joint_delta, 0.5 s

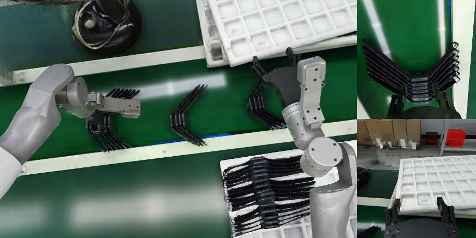R joints 0 9 1 -102 8 27 6, 573 -242 219, 97 11 -23, 12 -99 1, 72. L joints -84 25 118 -57 -25 22 -60, 519 216 58, 0 0 -100, -99 10 0, 50. Camera 295 -39 863, 24 5 -97, -11 -99 -8

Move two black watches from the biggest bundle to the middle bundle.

L519490501521500490509499
